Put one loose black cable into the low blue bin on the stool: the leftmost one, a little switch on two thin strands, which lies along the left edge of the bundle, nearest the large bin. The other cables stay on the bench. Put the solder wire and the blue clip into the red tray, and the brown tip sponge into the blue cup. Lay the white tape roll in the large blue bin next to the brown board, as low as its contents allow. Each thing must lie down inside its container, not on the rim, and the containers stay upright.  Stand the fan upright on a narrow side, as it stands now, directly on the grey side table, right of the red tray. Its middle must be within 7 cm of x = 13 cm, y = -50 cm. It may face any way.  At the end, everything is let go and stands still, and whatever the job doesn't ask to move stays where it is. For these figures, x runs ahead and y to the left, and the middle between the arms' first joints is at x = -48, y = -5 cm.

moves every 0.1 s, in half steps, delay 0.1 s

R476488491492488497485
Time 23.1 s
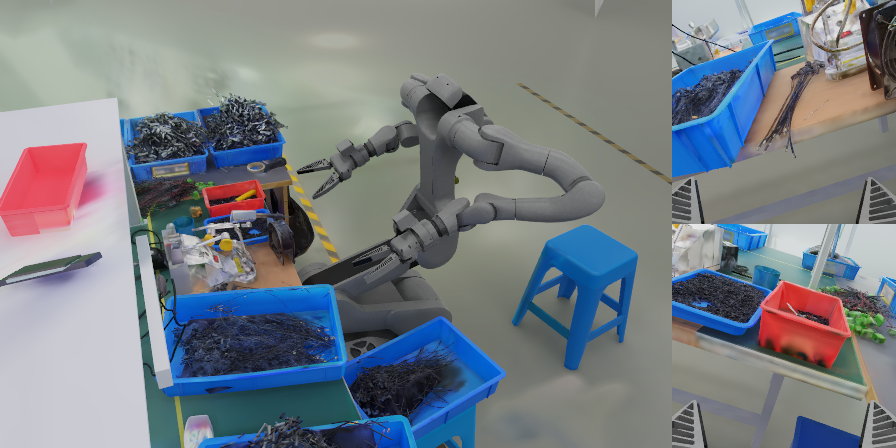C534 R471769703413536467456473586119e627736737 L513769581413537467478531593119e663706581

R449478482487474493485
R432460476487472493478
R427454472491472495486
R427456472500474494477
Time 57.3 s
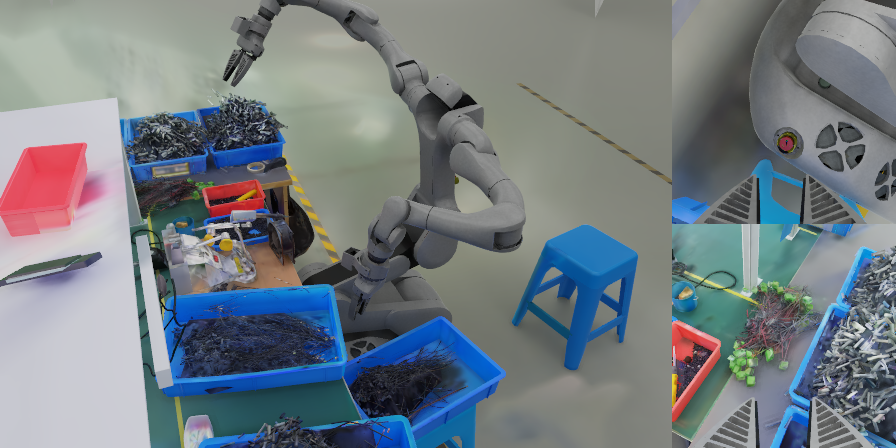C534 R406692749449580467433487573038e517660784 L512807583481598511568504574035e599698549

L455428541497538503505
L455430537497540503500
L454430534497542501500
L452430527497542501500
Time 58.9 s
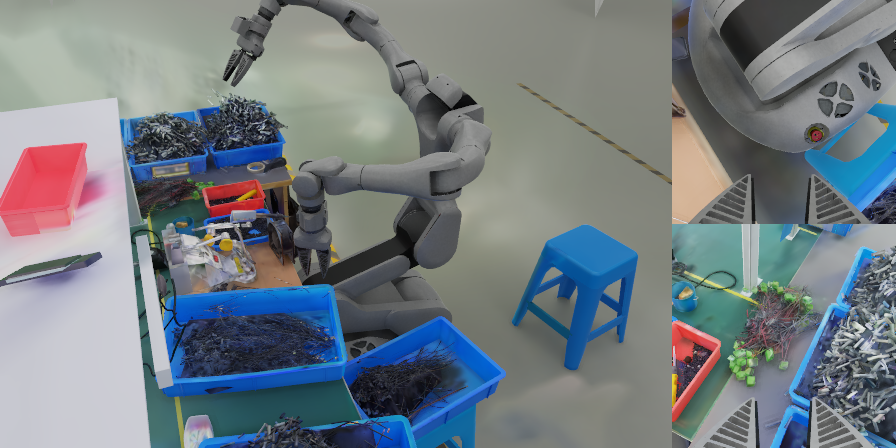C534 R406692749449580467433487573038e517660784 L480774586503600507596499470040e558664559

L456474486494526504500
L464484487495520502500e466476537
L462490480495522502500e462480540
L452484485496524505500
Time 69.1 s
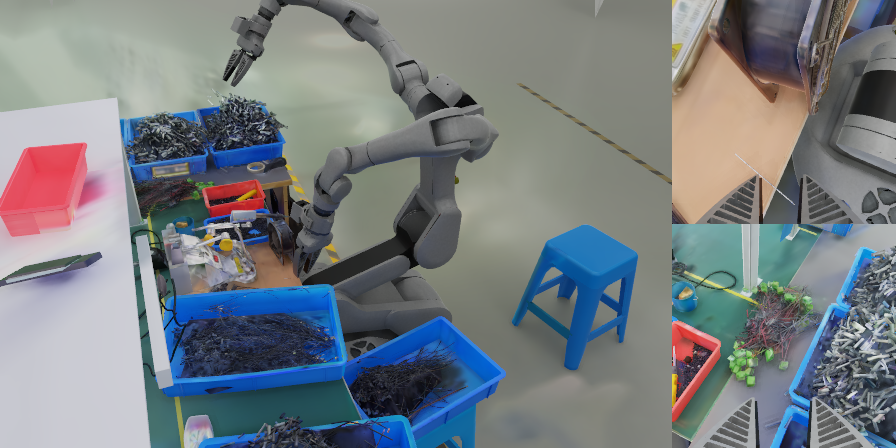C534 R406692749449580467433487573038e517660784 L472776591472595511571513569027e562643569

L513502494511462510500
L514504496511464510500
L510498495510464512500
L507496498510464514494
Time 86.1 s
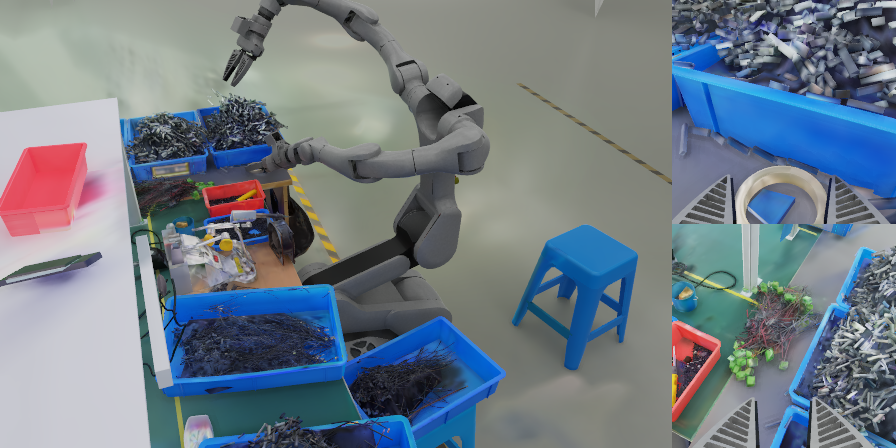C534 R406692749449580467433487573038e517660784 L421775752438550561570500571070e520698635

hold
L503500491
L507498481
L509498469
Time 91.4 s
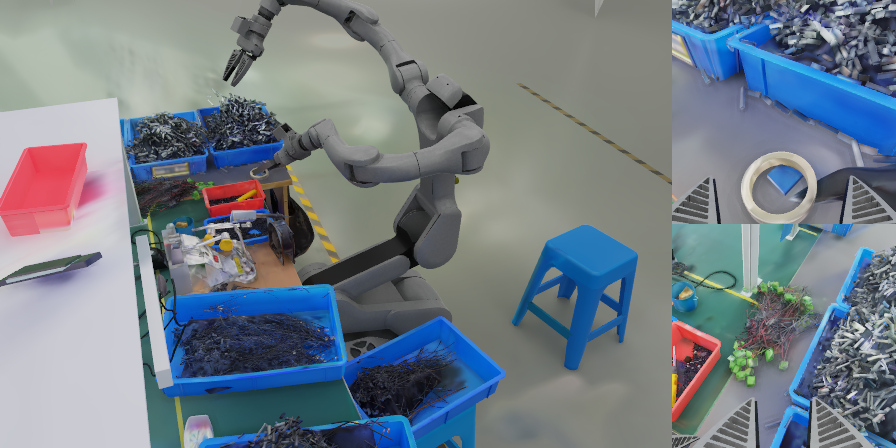C534 R406692749449580467433487573038e517660784 L431768734435562544557500582095e518694620

L508502496
L504502499
hold
hold
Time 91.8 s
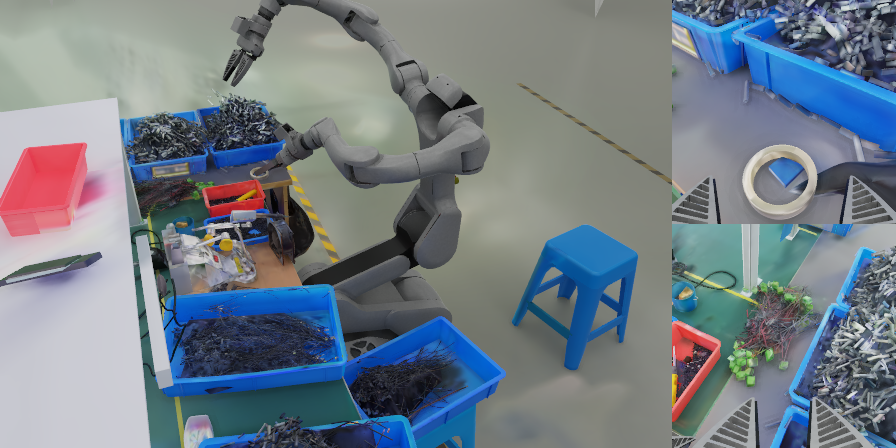C534 R406692749449580467433487573038e517660784 L432768734435563542555500584095e518695620

hold
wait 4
L485512507
L471524515
L469526521
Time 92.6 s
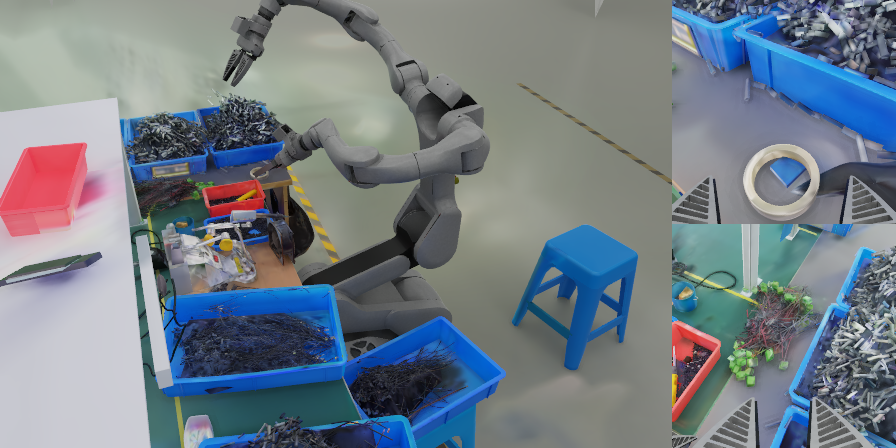C534 R406692749449580467433487573038e517660784 L431770734435564542554499584095e518695621

L473520522
L478516520
L484512515
L492506512499500502495
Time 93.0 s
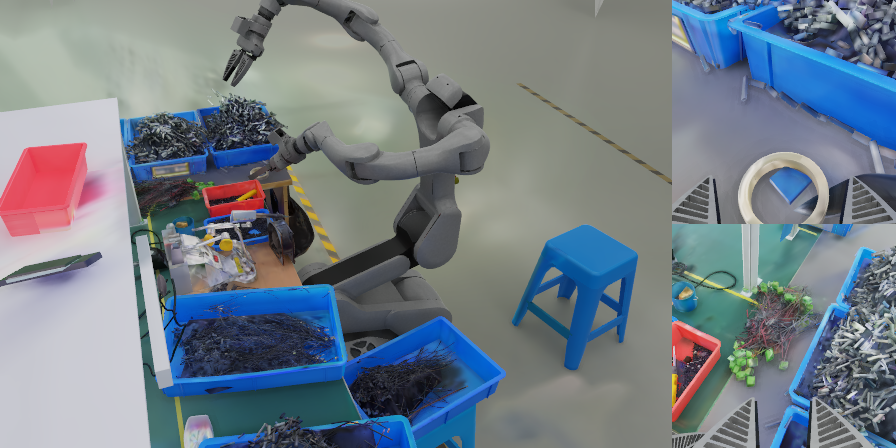C534 R406692749449580467433487573038e517660784 L426775737435564542554499584095e519696628

L495500507499500502495
L499498504499500502490
L497498501499500502490
L497498501499500502490
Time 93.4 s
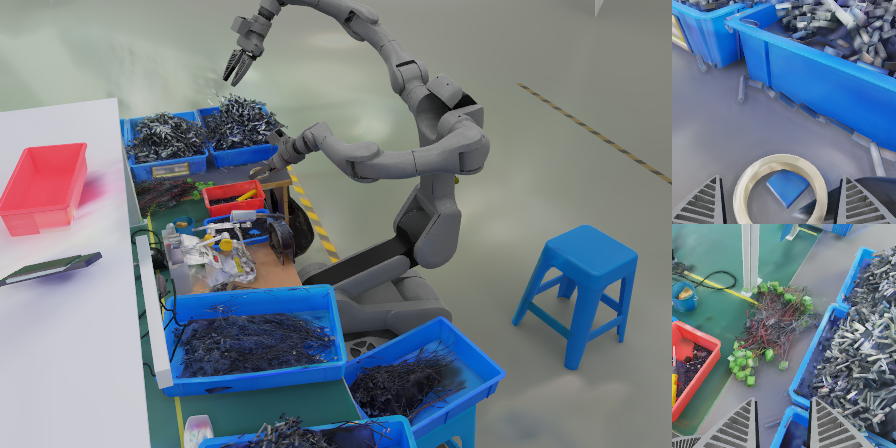C534 R406692749449580467433487573038e517660784 L425775738435564542554500584079e519696630

L497498503499500502490
L497498501499500502490
L500498500500500500490
L500498500500500500490
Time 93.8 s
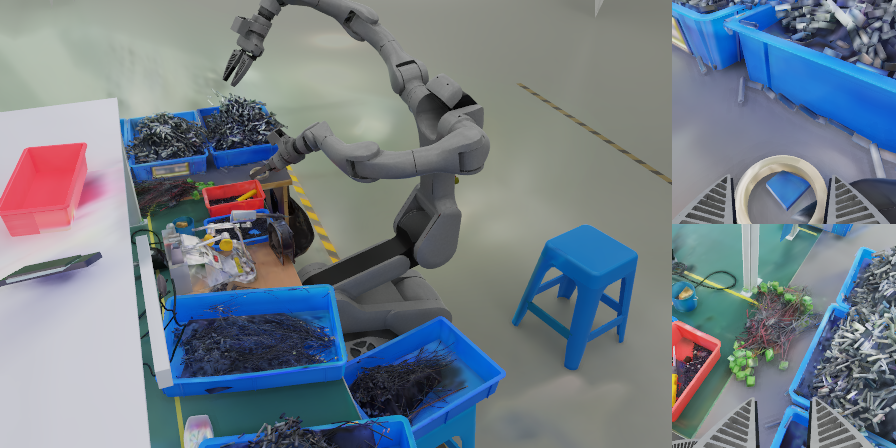C534 R406692749449580467433487573038e517660784 L425775738435563542554500584069e519696630

L500500500500500500490
L500500500500500500495
L498500499500500500495
L498458499500500500495
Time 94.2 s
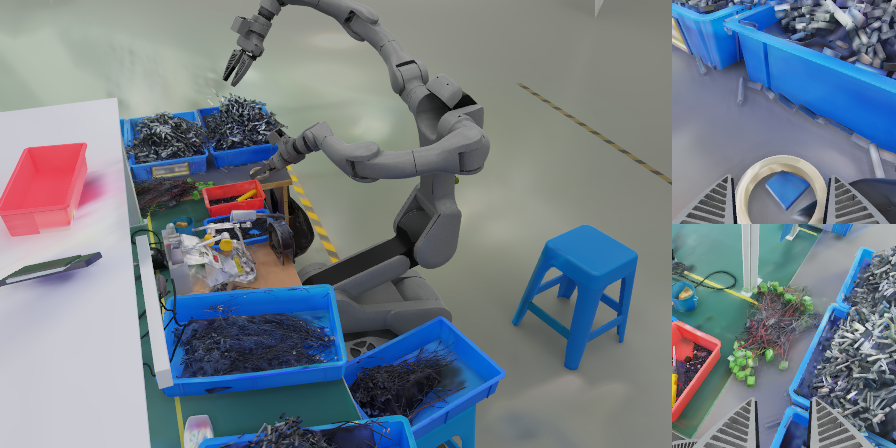C534 R406692749449580467433487573038e517660784 L425775738435563542554500584069e519695630

L500420500500500500505
L501438498
L499482496e500498494
L501502496e499508496
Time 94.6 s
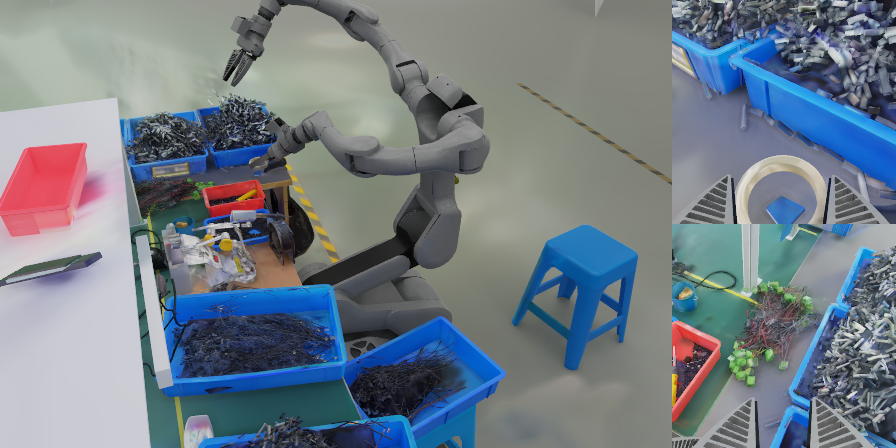C534 R406692749449580467433487573038e517660784 L425764739434563542554500584069e519691629

L503508497
L501506496
L501506498
L501504498
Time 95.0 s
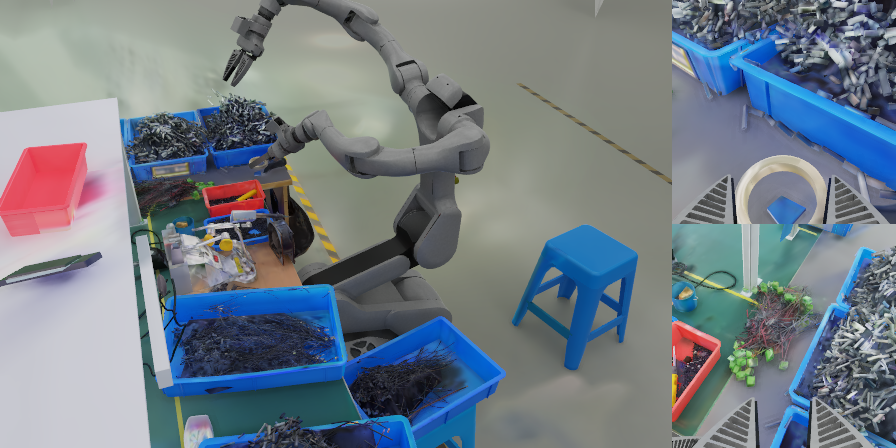C534 R406692749449580467433487573038e517660784 L425764738435563542554500584069e519692629

hold
hold
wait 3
L507466475
L513434447
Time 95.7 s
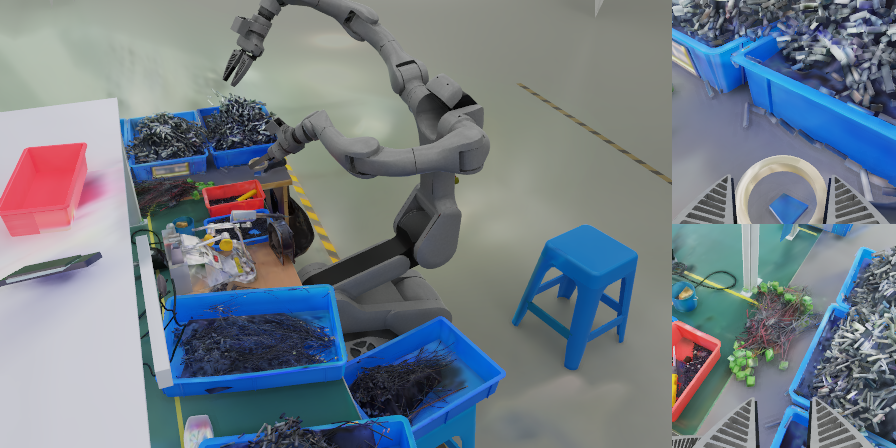C534 R406692749449580467433487573038e517660784 L426764738435563542554500584069e518691627

L510436429500498500500
L507456426498496499500
L511468427
L511468427499496497500
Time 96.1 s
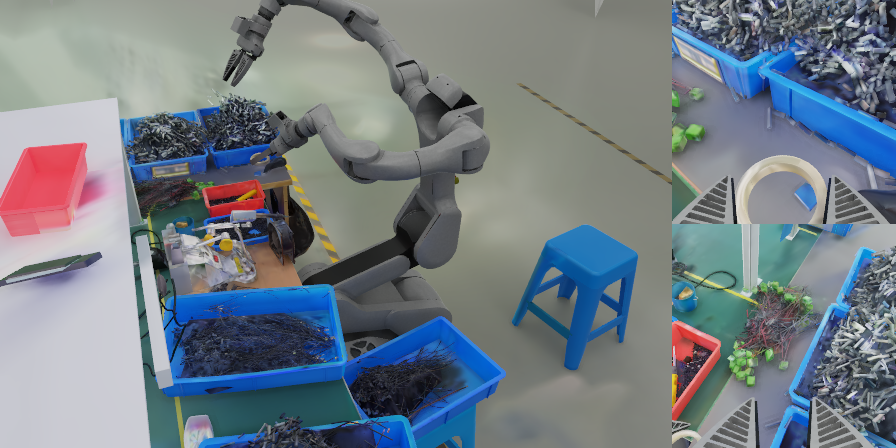C534 R406692749449580467433487573038e517660784 L429754726435564541553500585069e518689614

L512472426
L511472427
L512476426498496499500
L512476426
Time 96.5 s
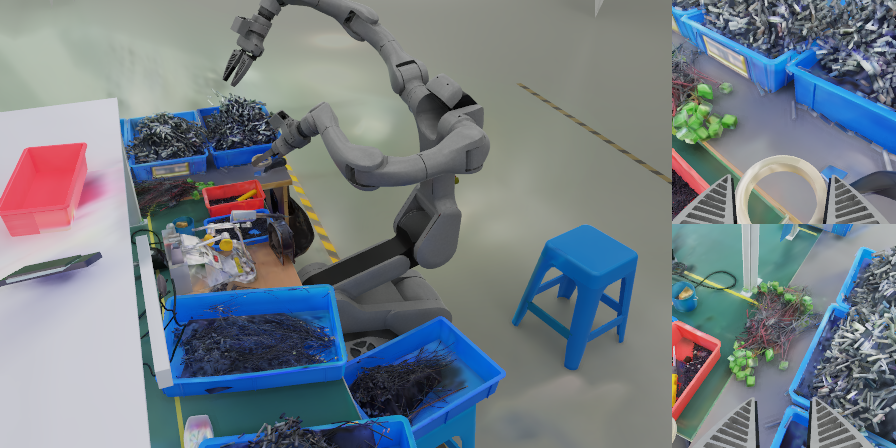C534 R406692749449580467433487573038e517660784 L432748711435565540552499586069e520687601

L512476426499496497500
L512476424e525462441
L512476424498496499500e527456442
L510470425498496499500
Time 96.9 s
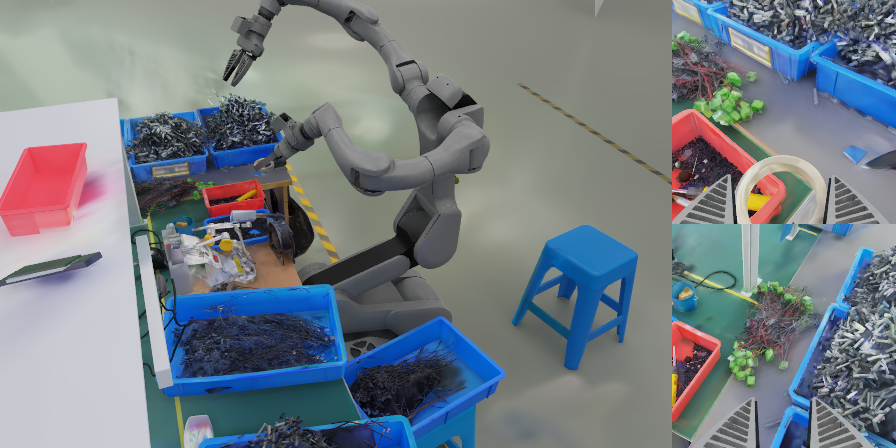C534 R406692749449580467433487573038e517660784 L436745698436567538551500586069e525684589

L510470425
L512476424498496499500
L514480424497494497500e538460452
L514480424497494497500e539452457
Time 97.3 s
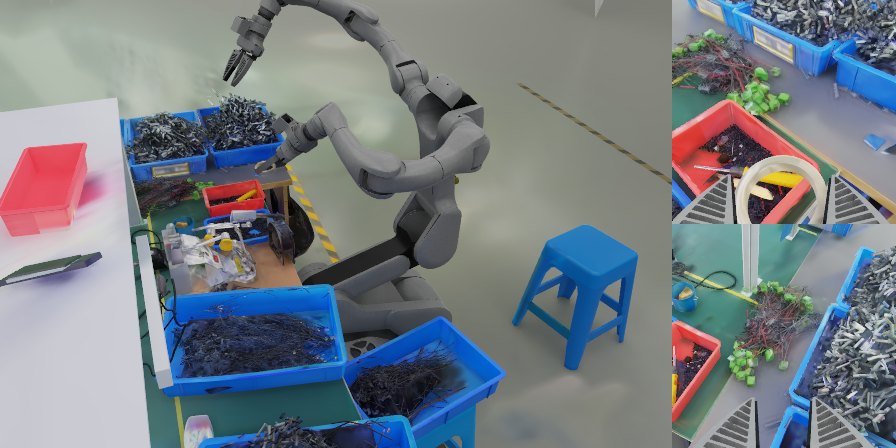C534 R406692749449580467433487573038e517660784 L439742684437569535549500587069e531679579

L509468427
L511470427498496499500
L515478427497494497500e543462462
L515478427497494497500e546458467
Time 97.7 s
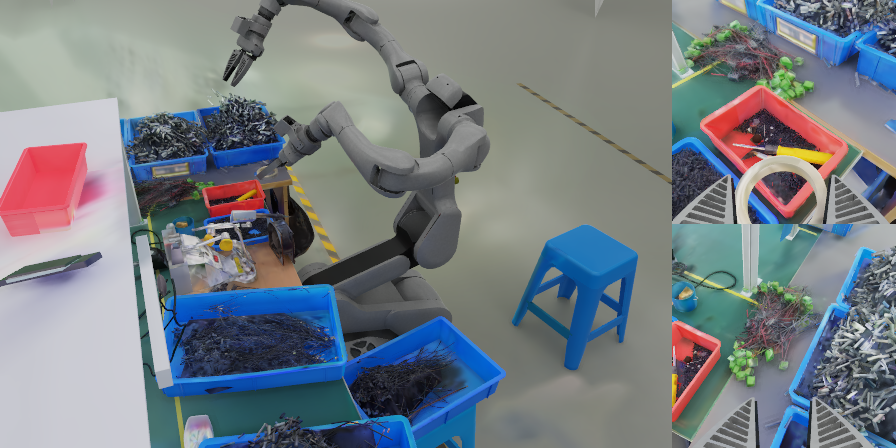C534 R406692749449580467433487573038e517660784 L441738672437570533547501588069e537673572

L513472428496494499500
L514472426494494498500
L517478428495494496500
L516476425495494496500
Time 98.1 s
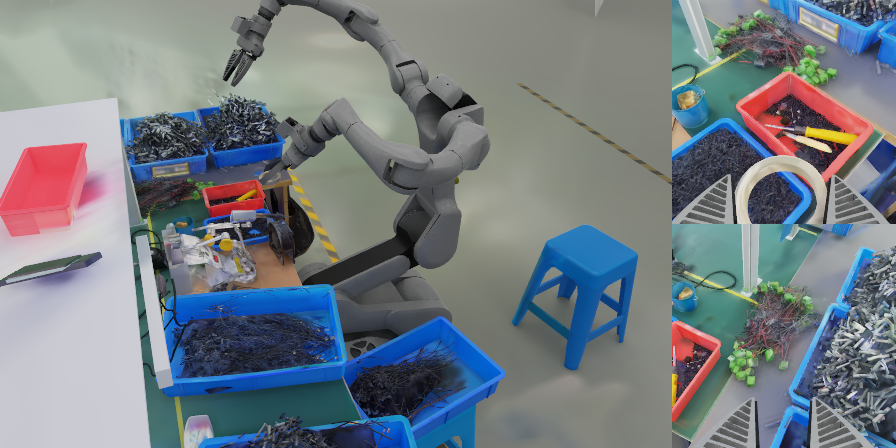C534 R406692749449580467433487573038e517660784 L445734657438573528543502590069e546666566

L516478425493492495500e546456485
L518478426491492495500e544450490
L515470429492490497500
L513474428492490497500
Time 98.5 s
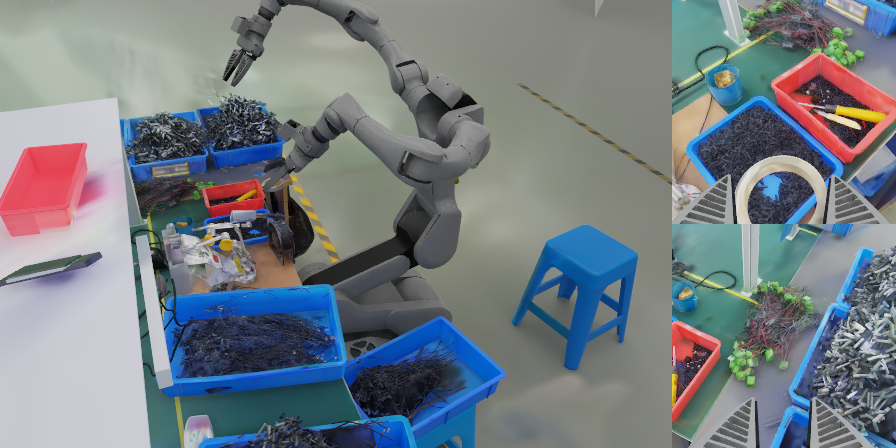C534 R406692749449580467433487573038e517660784 L449732643439577521539506592069e554660563

L514484424491488495500
L514486424491486495500e536460500
L510488425493484495500e536460500
L507478428496484499500
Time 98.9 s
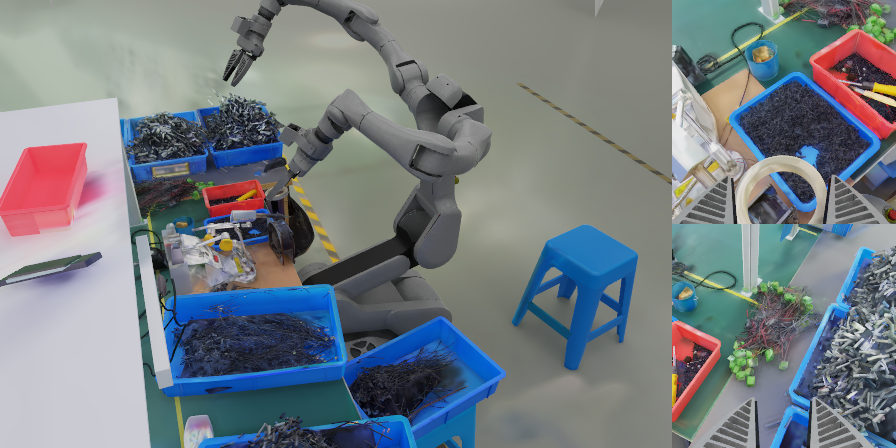C534 R406692749449580467433487573038e517660784 L452732628442581511531510594069e559655562

L505486427498482499500
L508496424498482499500
L507502426498482499500e534480495
L507504428498480499500e536478496
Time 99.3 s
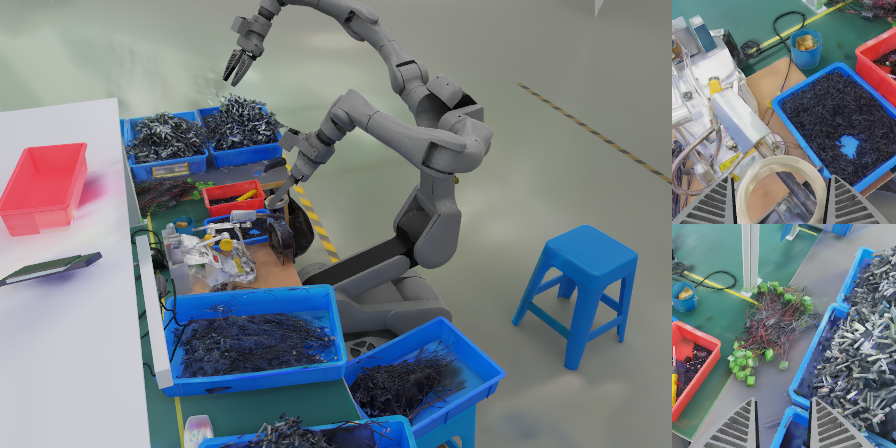C534 R406692749449580467433487573038e517660784 L454732615443582503522511597069e564653561

L497488431501480504500
L498494429502480505500
L503506427502482505500
L502508424501482504500e536500489
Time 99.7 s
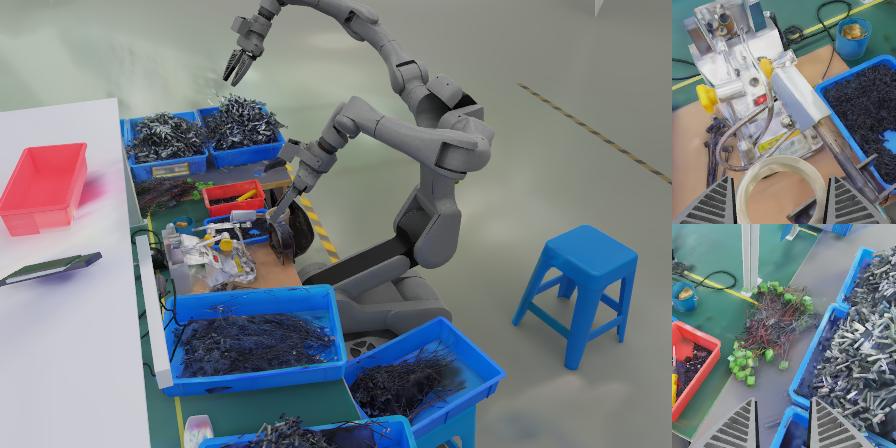C534 R406692749449580467433487573038e517660784 L454733599441581495508512599069e571652558

L503512427502480505500e533498491
L495494430501480509500
L495500430503482510500
L498508427502482507500
